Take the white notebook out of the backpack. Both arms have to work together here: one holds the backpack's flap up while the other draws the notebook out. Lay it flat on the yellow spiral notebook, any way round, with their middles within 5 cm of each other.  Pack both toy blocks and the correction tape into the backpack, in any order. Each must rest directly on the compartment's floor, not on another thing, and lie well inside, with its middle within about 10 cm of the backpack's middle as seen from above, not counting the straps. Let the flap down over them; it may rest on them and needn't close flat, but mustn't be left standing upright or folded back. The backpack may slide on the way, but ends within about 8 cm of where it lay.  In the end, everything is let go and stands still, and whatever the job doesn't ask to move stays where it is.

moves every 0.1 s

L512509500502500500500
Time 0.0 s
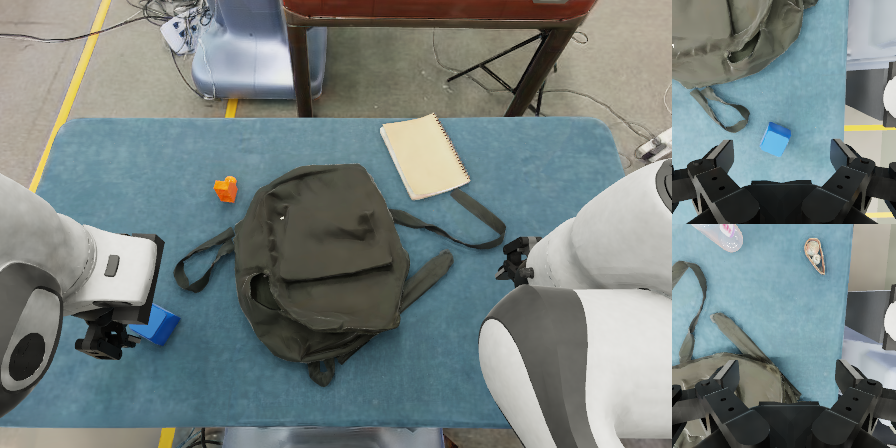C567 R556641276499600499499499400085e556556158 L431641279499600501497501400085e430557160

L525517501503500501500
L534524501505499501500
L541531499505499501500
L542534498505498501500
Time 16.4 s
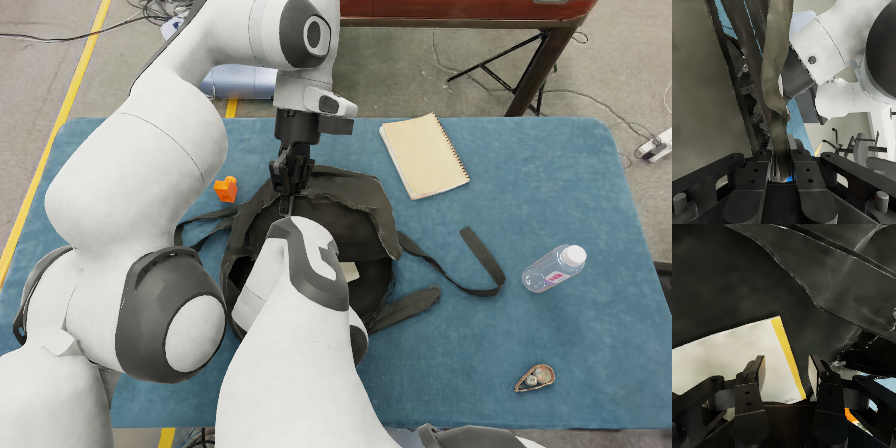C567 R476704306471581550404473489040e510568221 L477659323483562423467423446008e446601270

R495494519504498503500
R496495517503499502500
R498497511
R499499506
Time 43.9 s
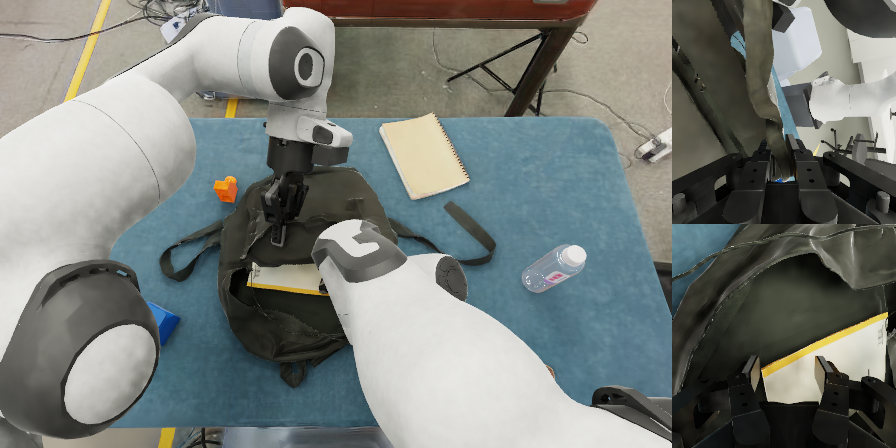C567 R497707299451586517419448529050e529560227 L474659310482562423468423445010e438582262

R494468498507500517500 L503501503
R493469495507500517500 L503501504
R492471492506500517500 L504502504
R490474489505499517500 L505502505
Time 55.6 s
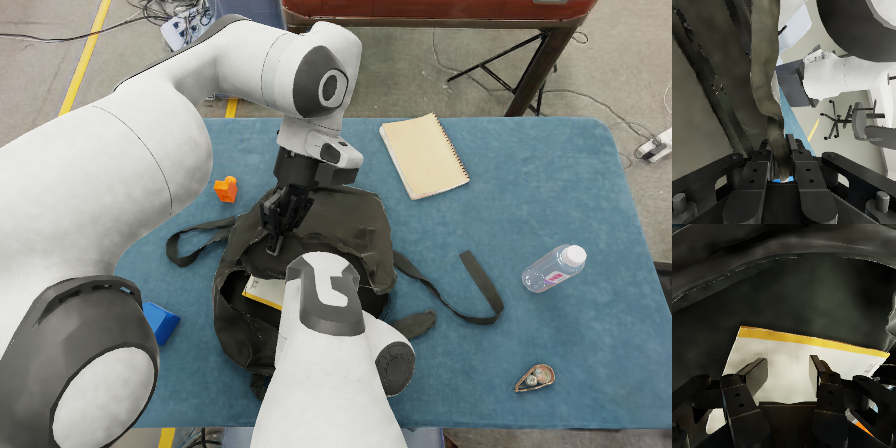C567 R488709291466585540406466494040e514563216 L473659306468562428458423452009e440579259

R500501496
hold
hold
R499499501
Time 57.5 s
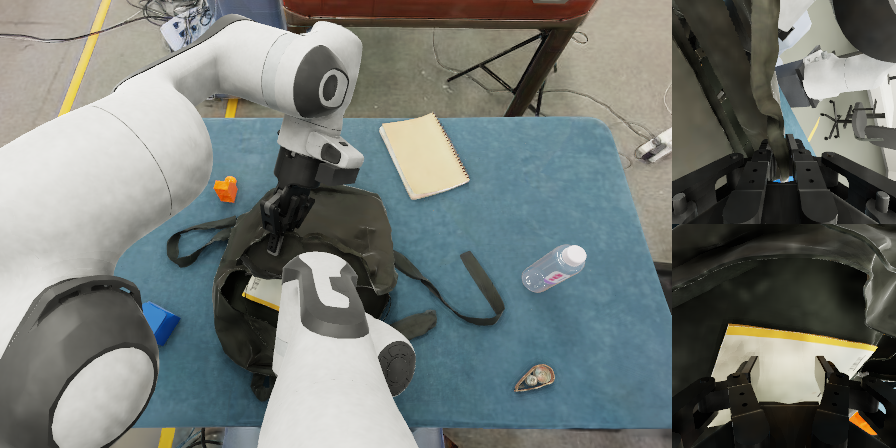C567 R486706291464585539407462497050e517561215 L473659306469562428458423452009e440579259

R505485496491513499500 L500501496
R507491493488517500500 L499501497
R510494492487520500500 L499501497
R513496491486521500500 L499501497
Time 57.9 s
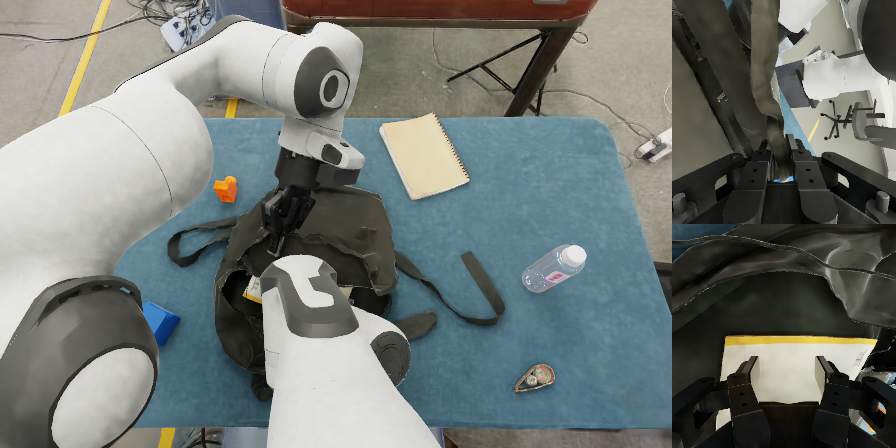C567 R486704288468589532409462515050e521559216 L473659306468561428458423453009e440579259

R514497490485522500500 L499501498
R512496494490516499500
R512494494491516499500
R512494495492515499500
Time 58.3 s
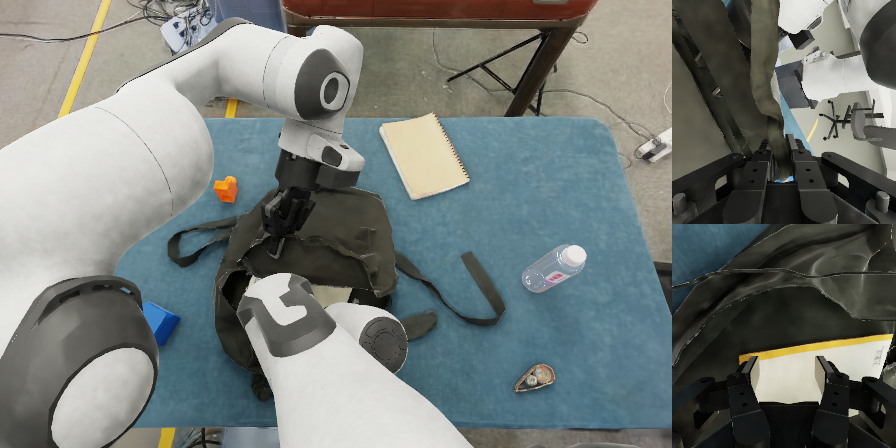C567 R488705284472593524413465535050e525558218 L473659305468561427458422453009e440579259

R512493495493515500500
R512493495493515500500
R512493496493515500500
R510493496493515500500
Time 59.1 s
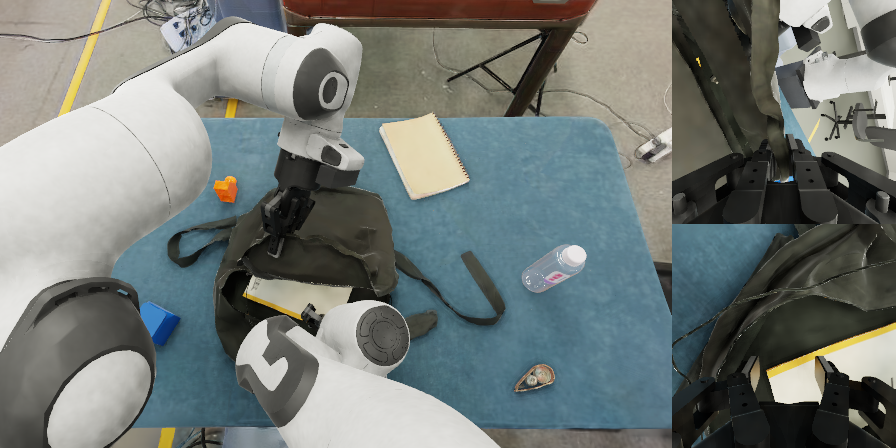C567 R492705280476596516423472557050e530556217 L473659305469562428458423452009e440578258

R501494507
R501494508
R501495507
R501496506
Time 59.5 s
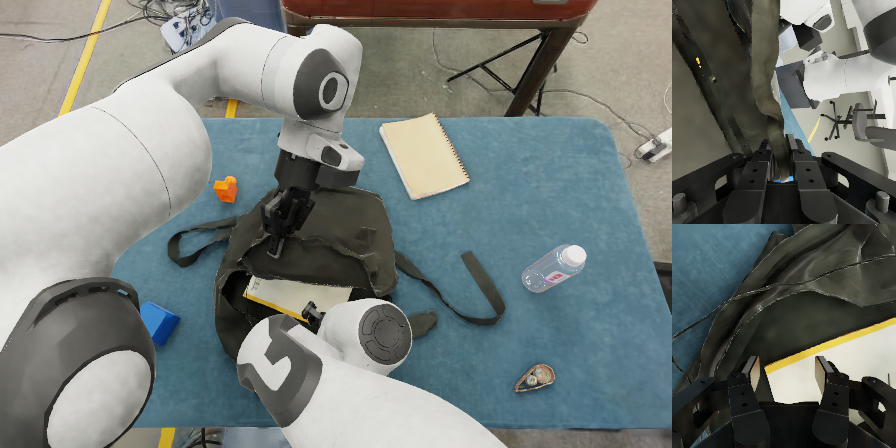C567 R492704281476596516423471557050e531556217 L473659305469562428458423452009e440578258

R500498504
R500499502
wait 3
R503506502
R505510503
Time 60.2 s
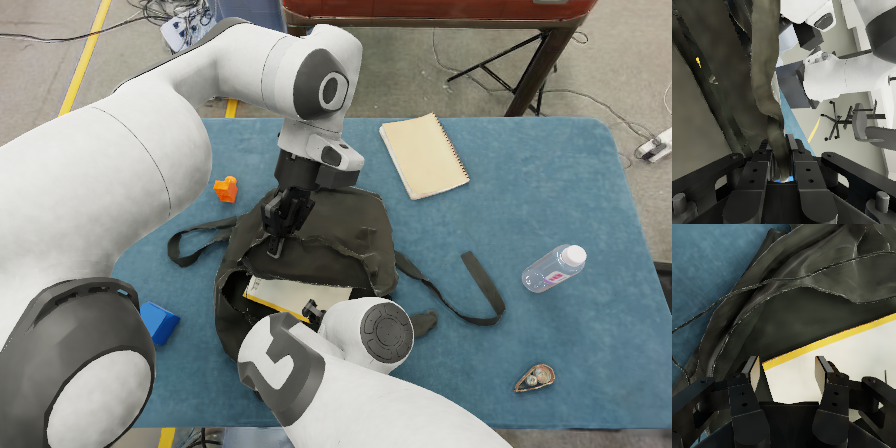C567 R492704281475595517424470557050e531555216 L473659305469562428458423452009e440578258

R505511503
R504513505
R502515506
R499514506
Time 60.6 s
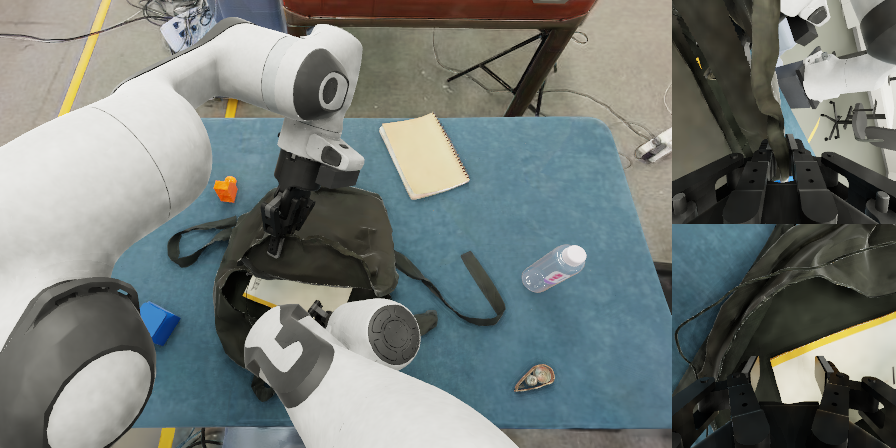C567 R495705281475595517424470557050e530556218 L473659305469562428458423452009e440578258

R498515505
R496515505
R496515505
R495516505
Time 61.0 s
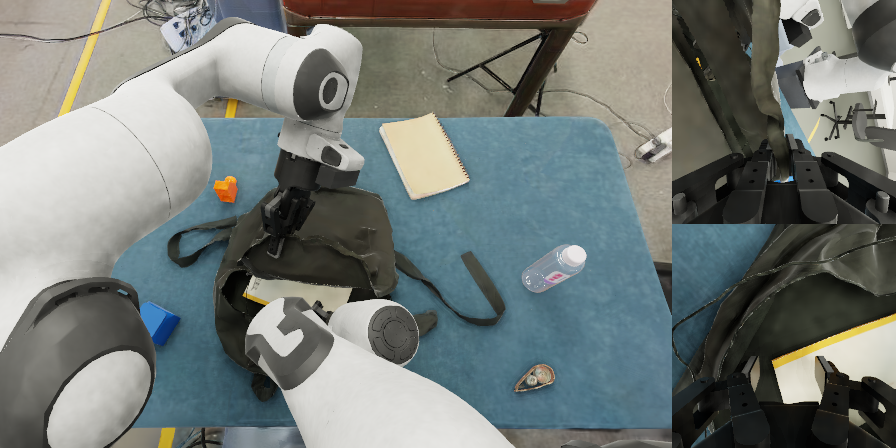C567 R495707281476595517424470557050e529557219 L473659305469562428458423452009e440578258

R496513505
R496511504
R496509504
R496508504
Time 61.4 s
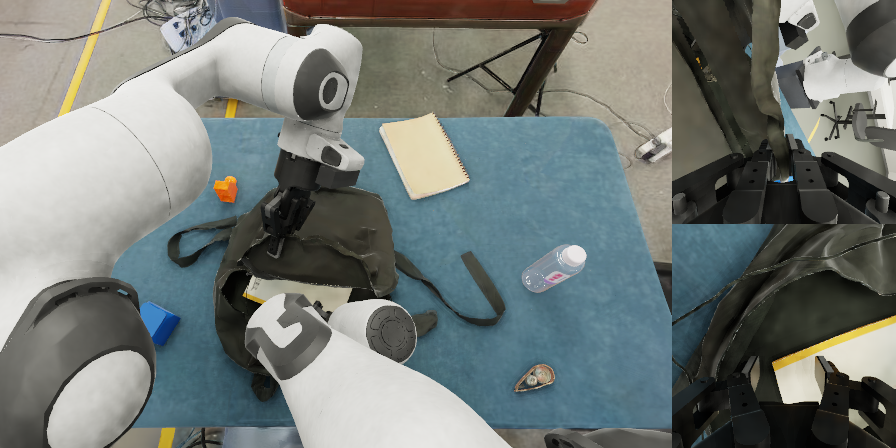C567 R494709282476596517424470557050e527558221 L473659305469562428458423452009e440578258

R497507503
R497507503
R497507503
R498505502
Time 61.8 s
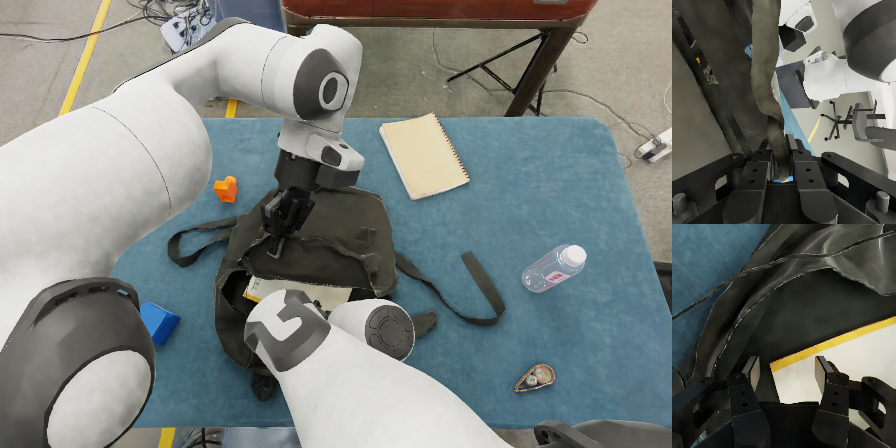C567 R494710282476595517424470557050e526559222 L473659305469562428458423452009e440578258

R499504501
hold
hold
hold
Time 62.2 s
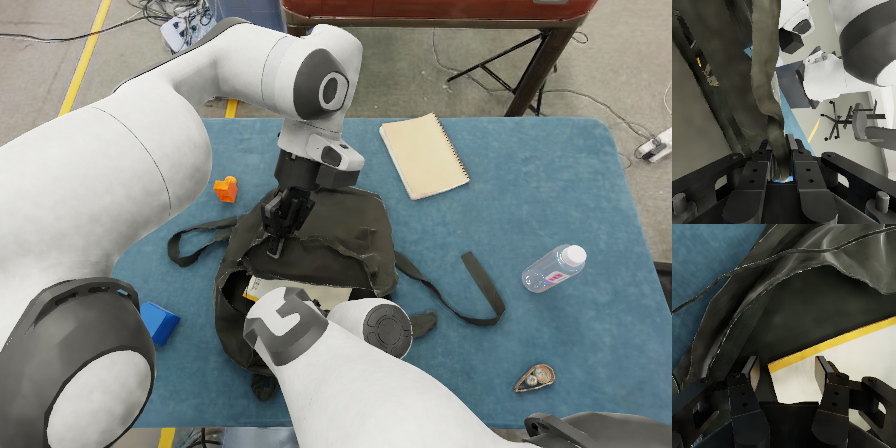C567 R493711283476595517423470557050e525560222 L473659305469562428458423452009e440578258

hold
R499500500
R498500501
R496500503
R495500504
R494500505
R493499506
R493499506500501501500
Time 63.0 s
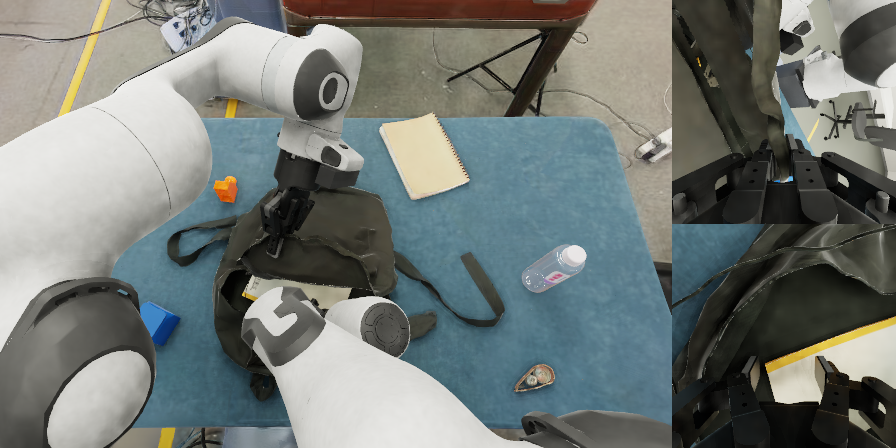C567 R492711284476595517423470556050e525560223 L473659305468562428458423452009e440578258

R492498506
R493497506501501502500
R493495505
R494493505
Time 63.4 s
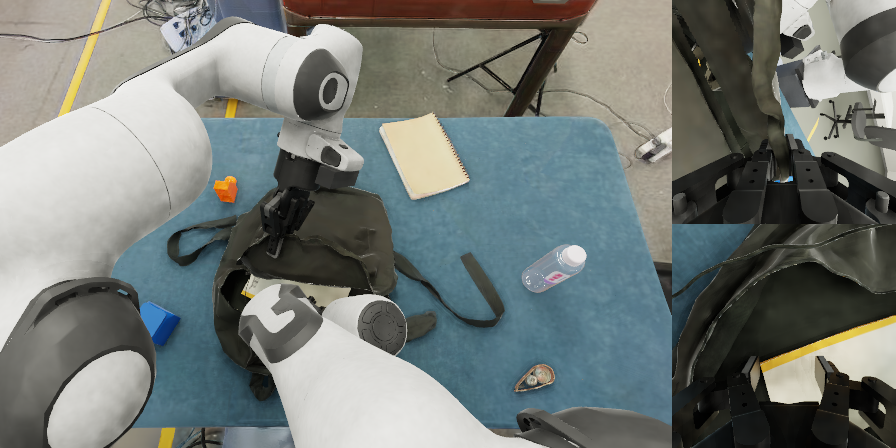C567 R491710285475595518424469557050e525560223 L473659305468562428458423452009e440578258

R494492505501500502500
R495492504
R496493503
R496493503
R496493503
R496493503
R496493503
R496493503
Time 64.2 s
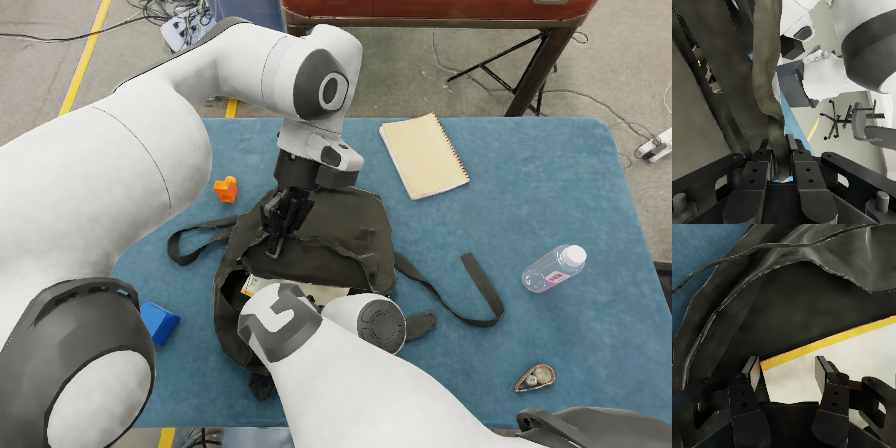C567 R491710285475595518424469557050e525560223 L473659305468562428458423452009e440578258

R496493503
R496493502
R497495501
R497496500 L502499499
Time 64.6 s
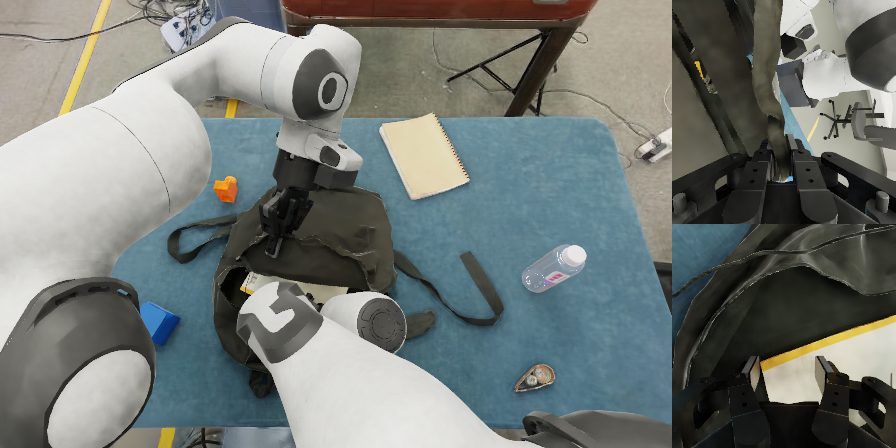C567 R490709286474595519424468556050e525560222 L472659305468561428458423452009e440578258

R499498499 L502500499
L502500499
L503500499
L502500499
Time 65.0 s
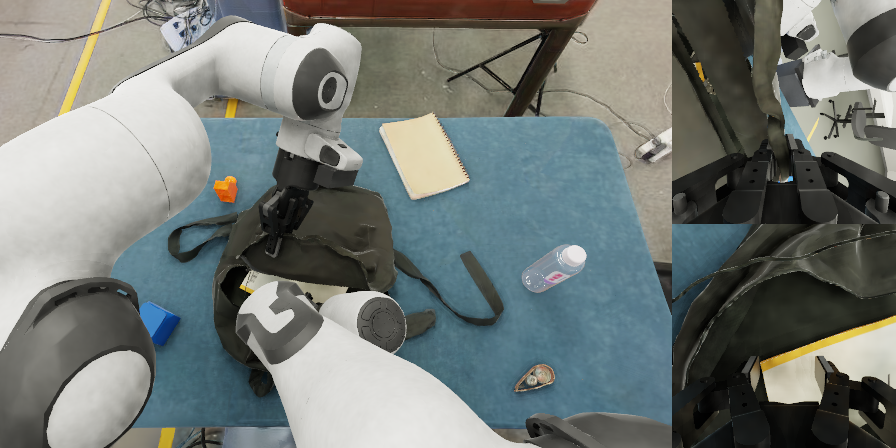C567 R489708286473594519424467557050e526560222 L472659305468562428458423452009e440578258

L502500499
R502500499 L502500499
R502501499 L502500499
R502501499 L502500499
L502500499
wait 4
R500497501502501503500
R500493502504501505500
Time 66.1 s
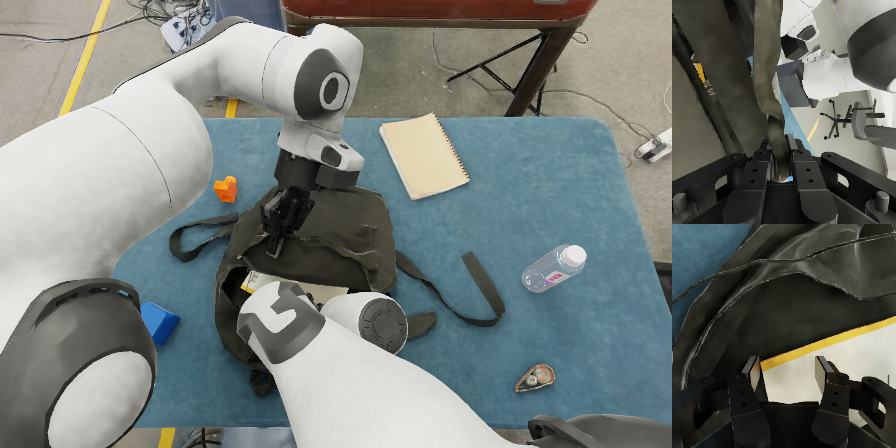C567 R490708285472594519425466557050e526559222 L473659305468562428458423453009e440578258

R499490504506501507500
R498488506508501508500
R496487507509501509500
R495487507509501509500
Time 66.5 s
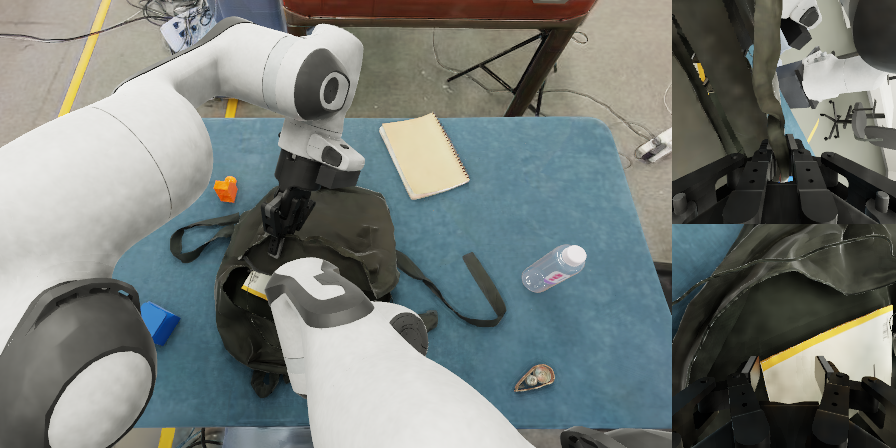C567 R491705286465590525430457557050e529558220 L473659305469562428458423453009e440578258

R493487506510500510500
R492486504510499511500
R491486502511498512500
R492484502511498512500
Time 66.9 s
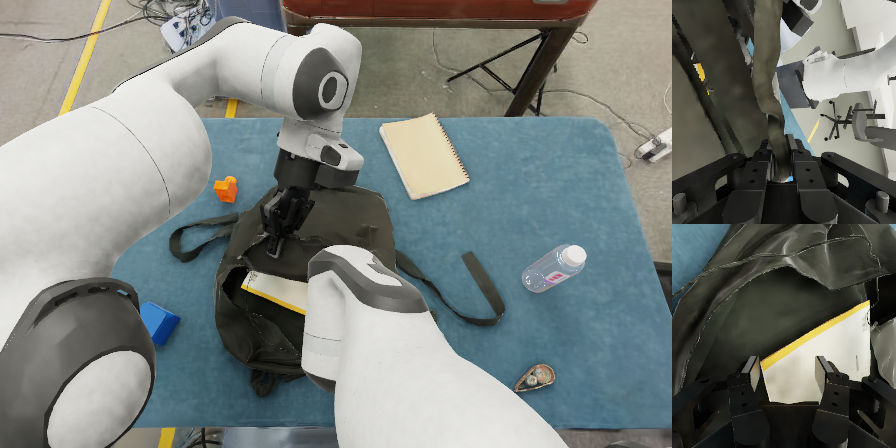C567 R491702287456584533435445553050e532556219 L473659305469562428458423452009e440578258

R492484501512498512500
R492485501512498512500
R493486500511498512500
R493487499511498512500
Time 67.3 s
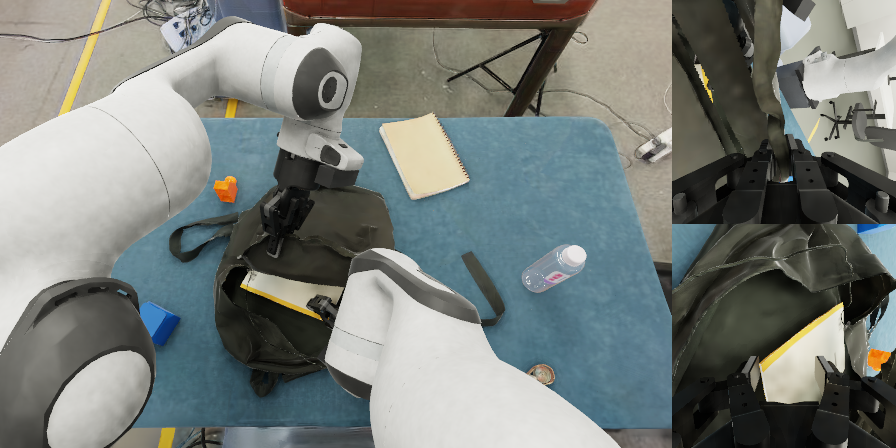C567 R490699288446574540442433546050e536554217 L473659305469562428458423452009e440578258

R493487501511498512500
R494488502512498512500
R494488504512498513500
R496490504511498512500
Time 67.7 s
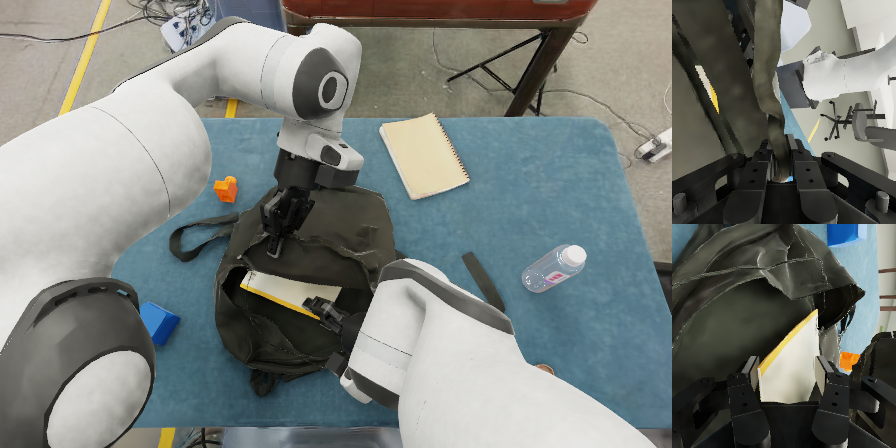C567 R487695288435562544451422538050e539553217 L473659305469562428458423452009e440578258

R498492504510498511500
R498494505510497509500
R496494506509496509500
R495496507509495508500
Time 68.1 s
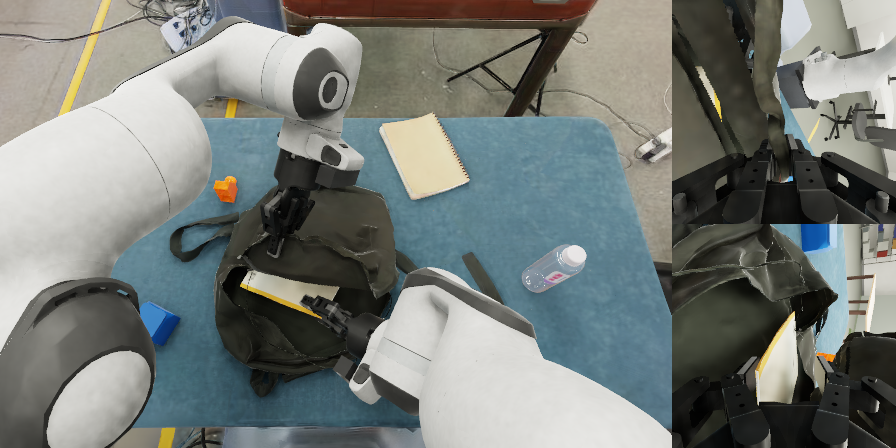C567 R486692289427550547460413530050e540553217 L473659305469562428458423452009e440578258

R496500506507496505500
R500505504504497502500
R502509501
R503510500
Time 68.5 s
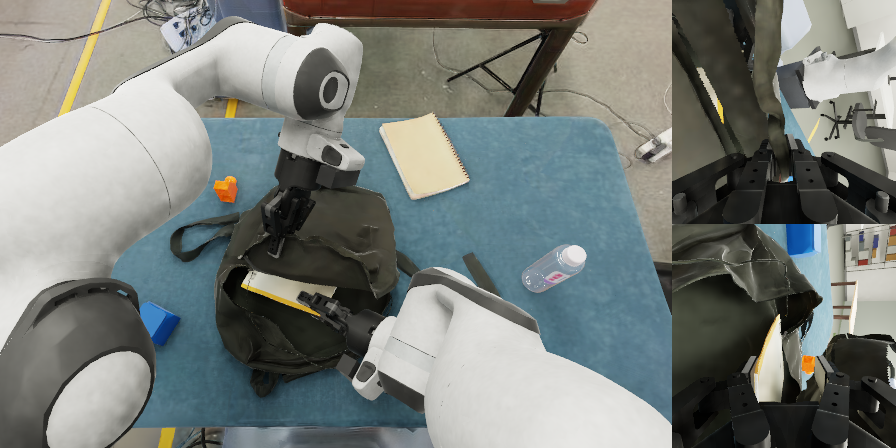C567 R484690290423544547464410525050e540554219 L473659305469562428458423452008e440578258

R503510500
R503510500
R504510500
R503509501
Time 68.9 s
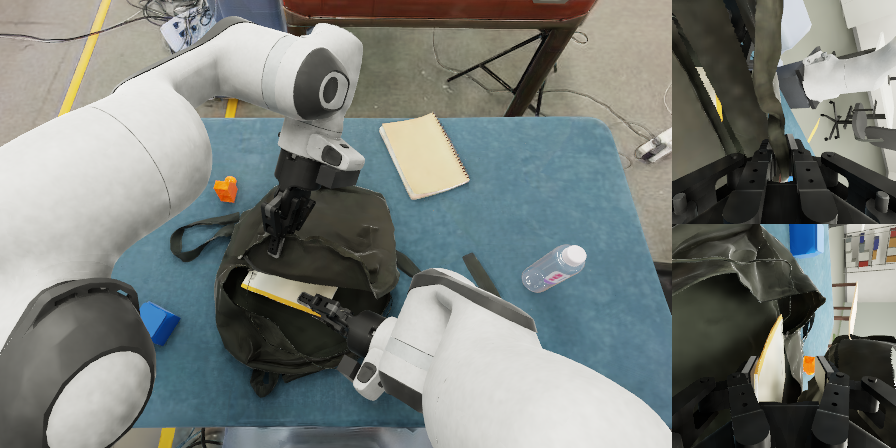C567 R485691290423544547463410524050e539554220 L473659305469562428458423452008e440578258

R502506501
R501503502
R499500502
R499499502
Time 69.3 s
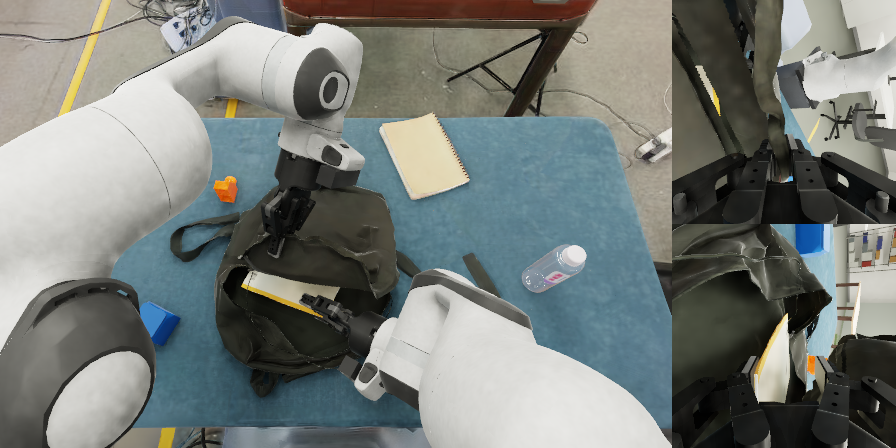C567 R486693290424545547462411524050e538555221 L473659305469562428458423452008e440578258

R499498502
R499498501
hold
hold
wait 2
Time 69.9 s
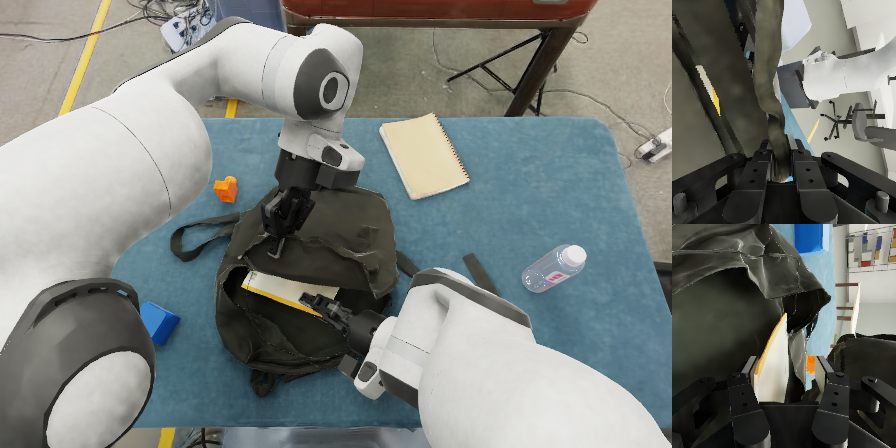C567 R485693290424545547462411524050e538555221 L473659305469562428458423452008e440578258

R500500500500500500460
R500500500500500500460
R500500500500500500460
R500500500500500500462
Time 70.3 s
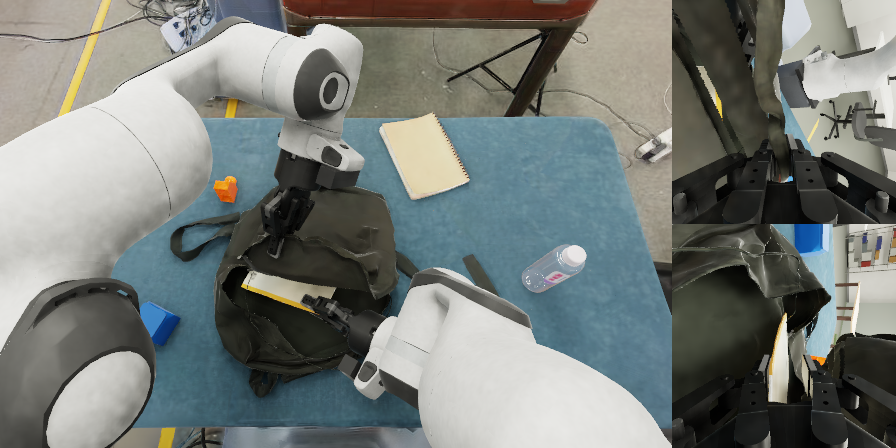C567 R485693290424545547462411524024e538555221 L473659305468562428458423452008e440578258

R500500500500500500472
R499499500500500500481
R498496501501500501491
R498495502501500501495
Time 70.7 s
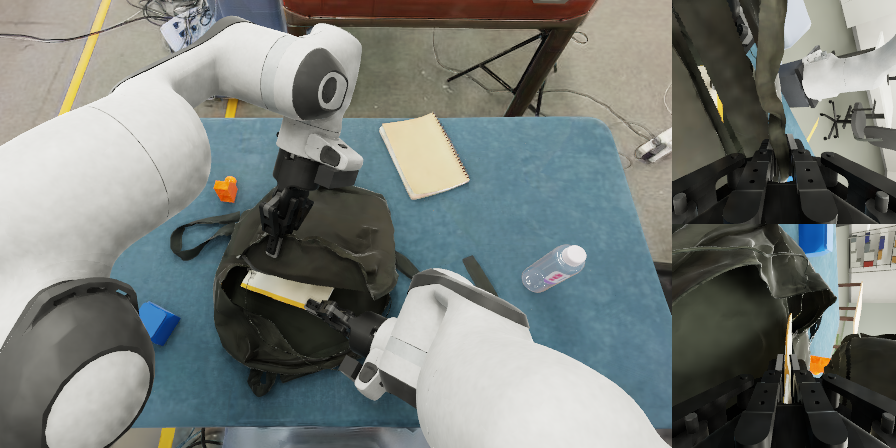C567 R486694290424546546462411525005e538555221 L472659305468562428458423452008e440578258

R498495502501500501495
R498495502501500501495
R498495501
R498495501
R498495501
R498495501
R498495501
R498495501
R498496501
R498496501 L502501500
R499497501 L502501500
R499497501 L502501499
R499497500 L502501499
R499498500 L502501499
R499498500 L502502499
L502502499
L503502499
L503502499
L503502499
R504500497500501501495 L503502499
R509502494501501503495 L503502499
R513503491501501504495 L503502499
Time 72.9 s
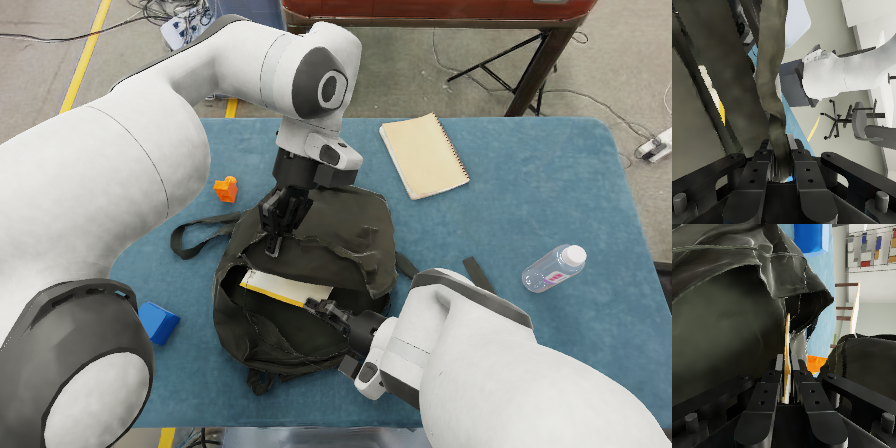C567 R486692290424544547463410524005e539555221 L472659305468562428458423452008e440578258

R518504488501501506495 L502503499
R521506485501501506495 L501503499
R523508483500500506495 L499503500
R526510478500500506495 L497502502
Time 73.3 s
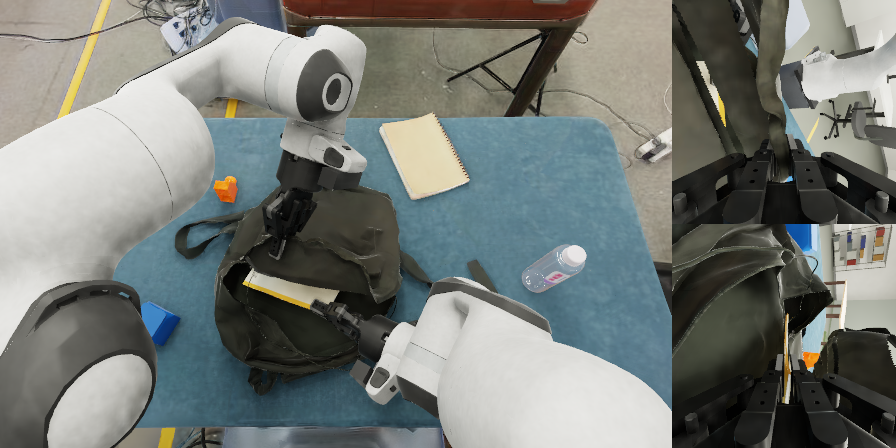C567 R489691289421538549470407523005e540555222 L474659304468561428457423453008e440578258

R529512473499500506495 L496502503
R533514469498501506495 L496501504
R536514468498502507495 L495501505
R543517467497502505495 L495500503
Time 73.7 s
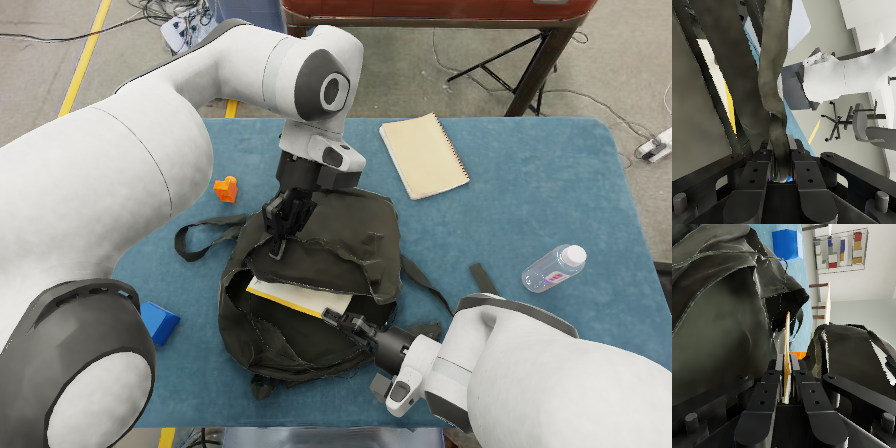C567 R495689284418529549478405521005e543555223 L474659305469562427457423453008e440578258

R548521466497501504495 L496500503
R553523466497501502495 L497499502
R556524466496500501495 L499498501
R545524471495500500495e508514531 L500498500
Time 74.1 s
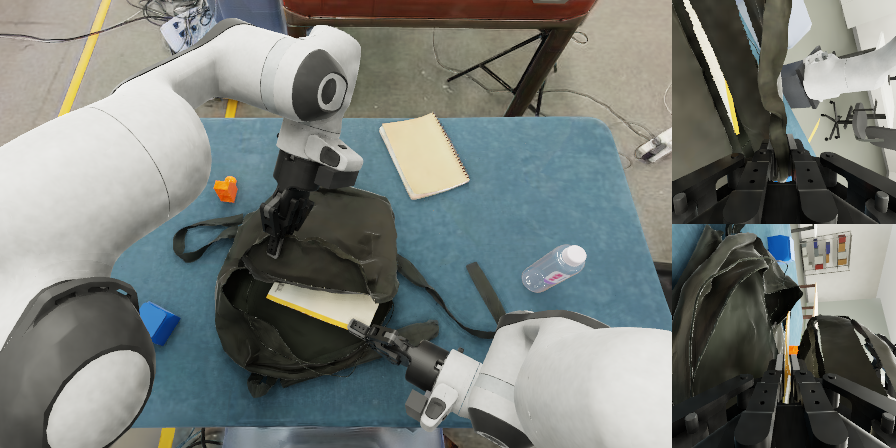C567 R507688279417523550484403518005e547556227 L473660305469562428458423452008e440578258

R545521473496499498495e512511525 L501498500
R546518473496498497495 L501498500
R544517473496498497495 L501498500
R548515474496499497495 L501498500
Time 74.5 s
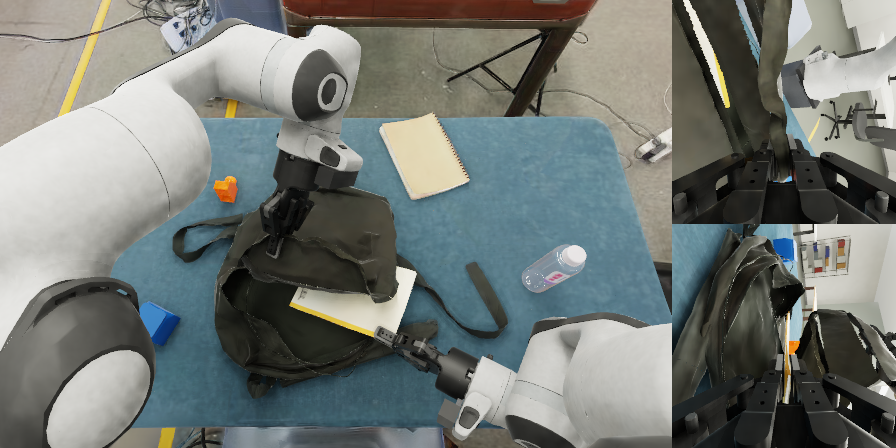C567 R519688275416523549483403516005e553556228 L473660305469562428458423452008e440578258

R549513474496498497495 L501498500
R547513475496498496495 L501498500
R549511477496498496495 L501498499
R550510478496498497495 L501498499
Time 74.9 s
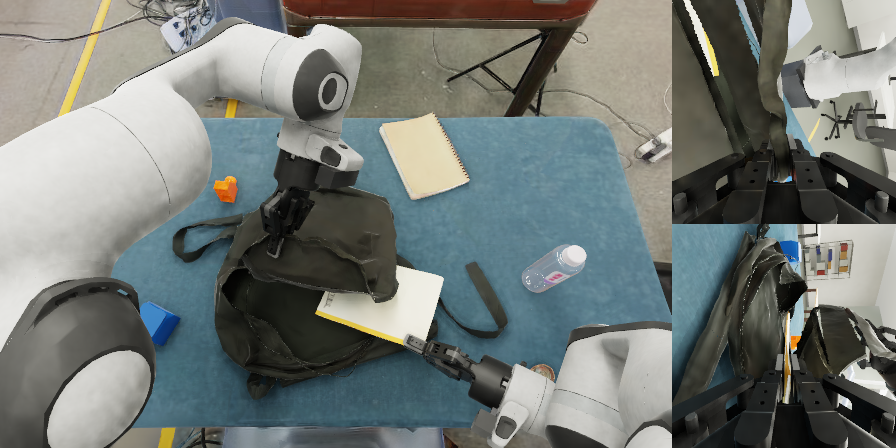C567 R532687272415524548481403514005e559556227 L473660305469562428458423452008e440578258

R549509479496498497495
R551508480495499497495e516505507
R551508480494499497495e515505507
R548507480494499498495
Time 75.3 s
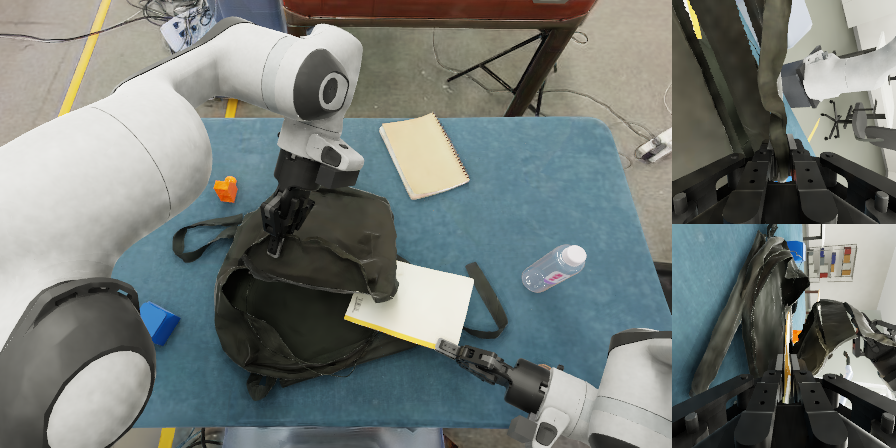C567 R545685270415525547478403511005e565555225 L473659305468562428458423452008e440578258

R536508483493500499495
R540497487492503495495
R546486489490505490495
R537488491490505491495
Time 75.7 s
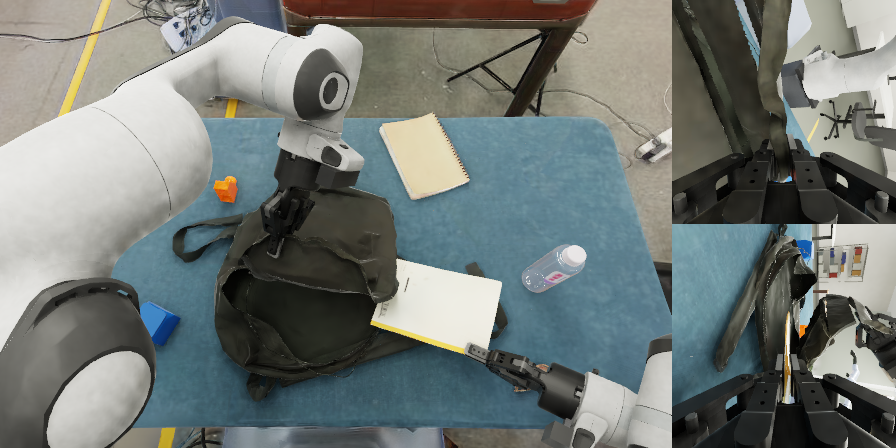C567 R557683268417532546471405514005e569553216 L473659305468562428458423452008e440578258

R524488496493506494495e521488412
R509494497495506498495
R500504491494504500495
R497514486492502500495
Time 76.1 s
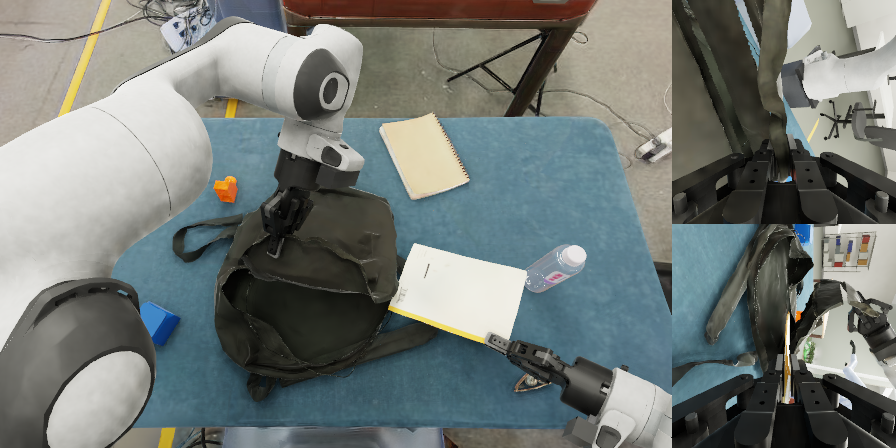C567 R562676271420531551470405512005e574550196 L473659305468562428458423452008e440578258

R497520485490501499495
R499521485490500499495
R500518487492500499495
R502513491494500499495e500500509
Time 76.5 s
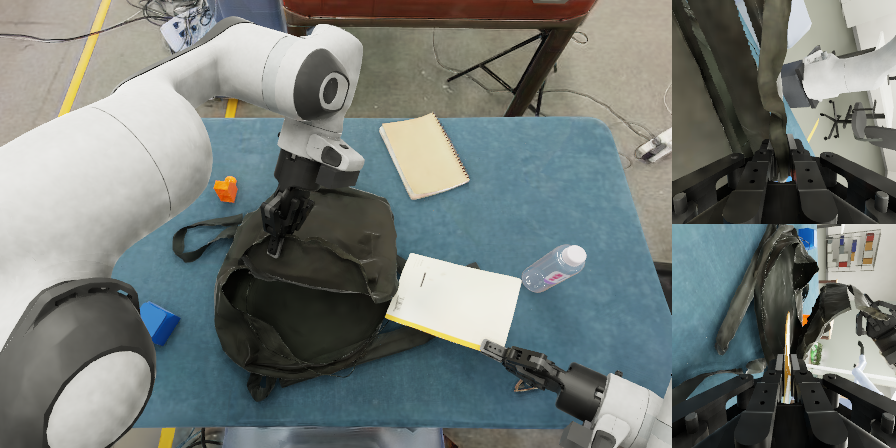C567 R561679268421535550470406518005e574550196 L473659305468562428458423452008e440578258

R503509494496500499495e501500506
R502504498
hold
R500499502
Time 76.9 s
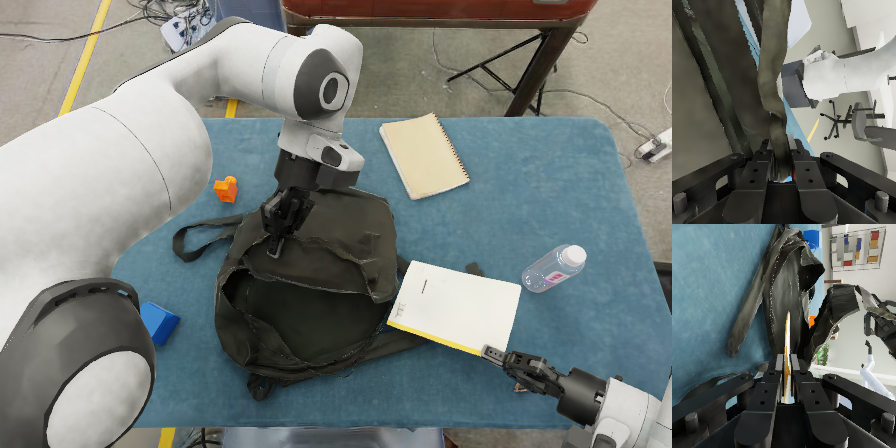C567 R561681266421537549469407521005e574550197 L473659305468562428458423452008e440578258

R500499502
R500498502
R501498502
R502498502
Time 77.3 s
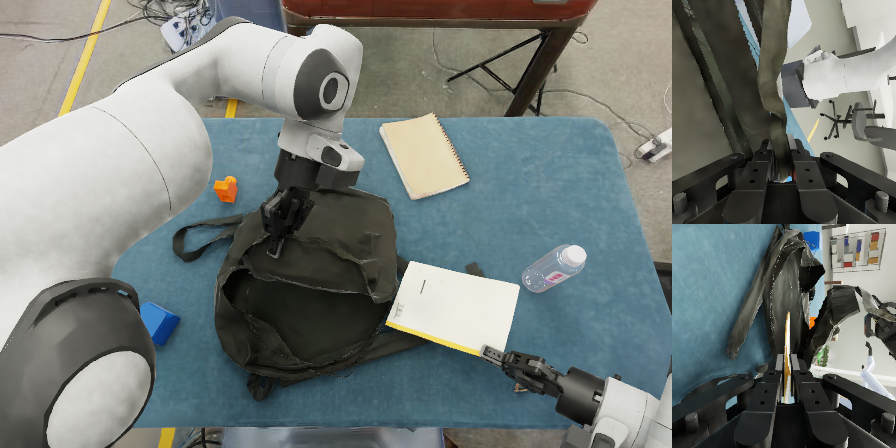C567 R561681267421537548469407521005e574550198 L473659305468562428458423452008e440578258

R502498502
R501498502
R500498501
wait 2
R501486505496503494495 L502498506
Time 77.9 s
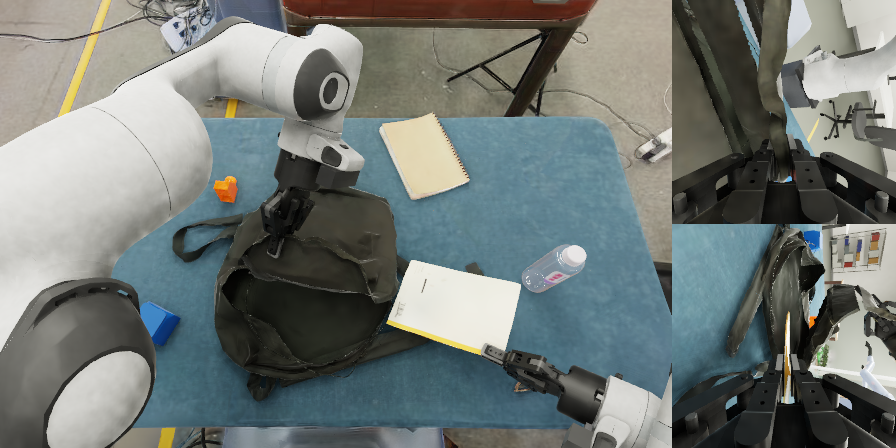C567 R562681267421538548468408521005e574551195 L473659305468562428458423452008e440579258

R503474510492506488495 L504496512
R503459518490510484495e474521365 L506496517
R504444525492514481495e446521374 L508499520
R503443532497516485495 L508504521
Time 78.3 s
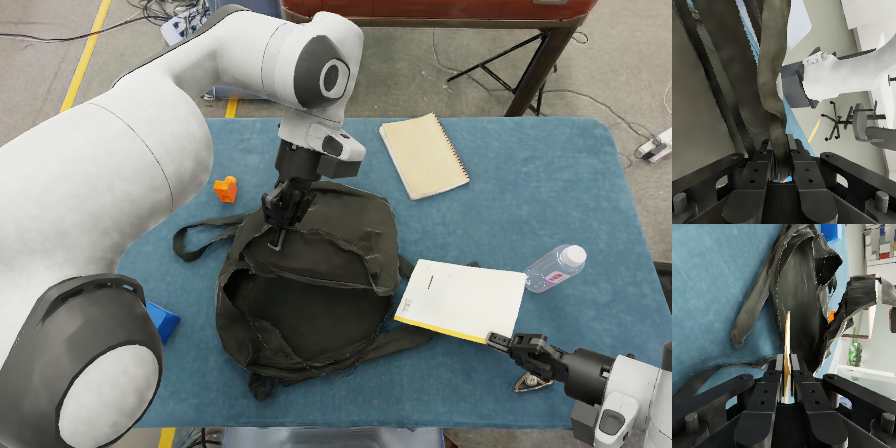C567 R563673273429554545457416534005e570553173 L474657308469562428458423452008e441580260

R502453532498517489495e458516439 L507506519
R500468529497515493495 L507506518
R496481532498514497495 L507506518
R495490535499514499495 L507505518
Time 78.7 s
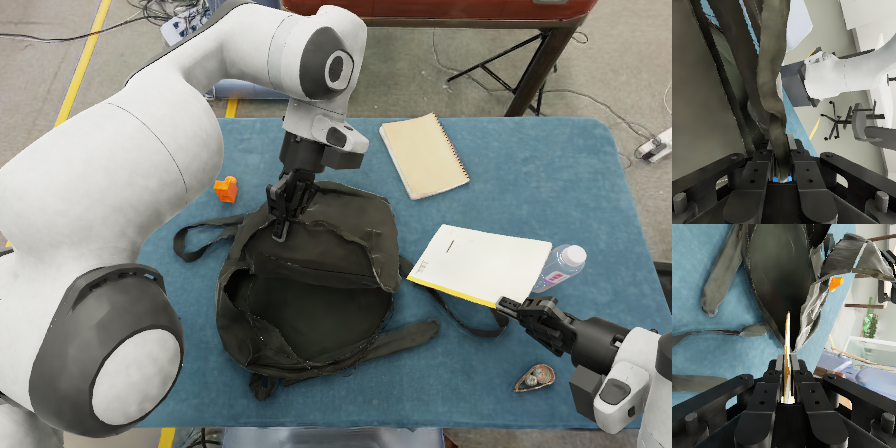C567 R563660283442560555456420541005e563556160 L475657312469562427458423452008e443585263

R494494540499514501495 L507505518
R491501545500513502495 L505504514
R490508548501512502495 L504503511
R490515550501511502495 L502503508
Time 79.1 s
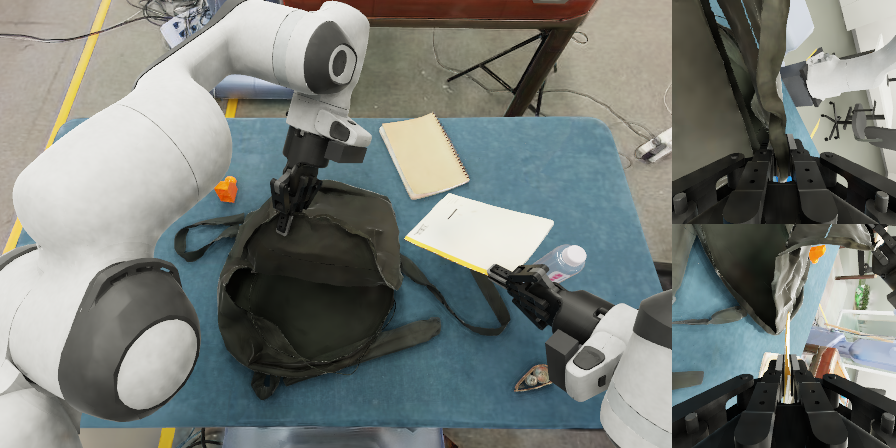C567 R560656296448555565466416543005e567554165 L476658314469561427458423452008e444589265

R495519537500507500495 L501502506
R497523539500507499495 L501502506
R498523542501508499495 L501502505
R496524548502510499495 L500502504
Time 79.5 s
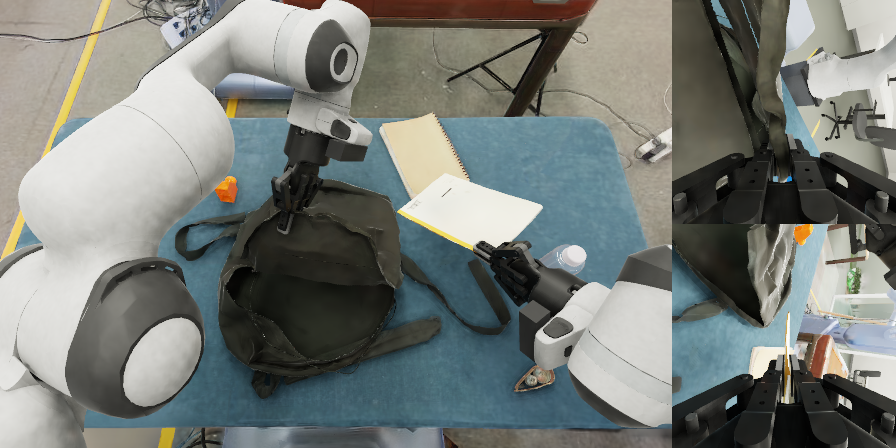C567 R557658306452551571474414544005e568551180 L477658315469562427458423452008e445590265

R496523539501507498495 L500501503
R495527541501506498495 L499501502
R494529544502506499495
R493530549504506500495
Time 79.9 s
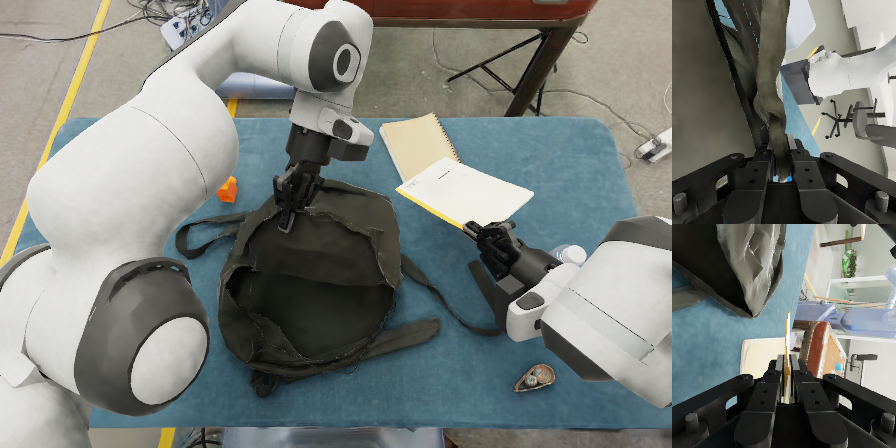C567 R555662317457549576478413544005e564549194 L477659316469562428458423452008e446591266

R494528540503504499495
R495532540502503499495
R496535542503503499495
R495537546504503499495
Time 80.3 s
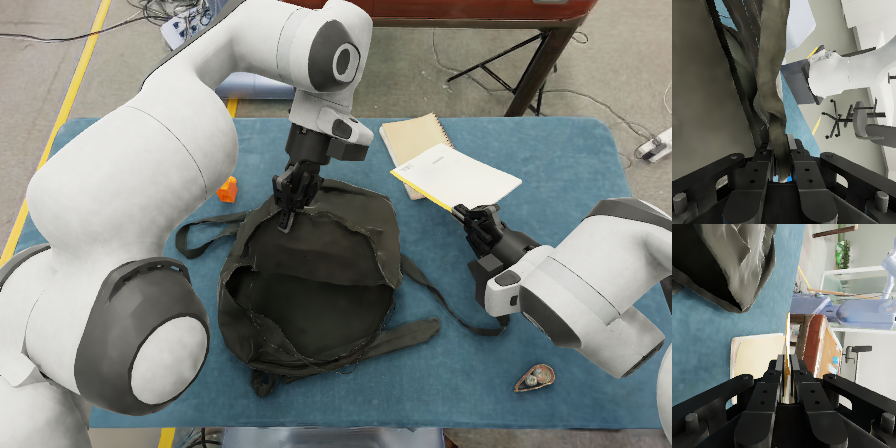C567 R552667327459546579482411542005e560550208 L477659316469562428458423452008e446591266

R496534538503503499495
R496537540503503499495
R496537542504503499495
R495538546505503499495
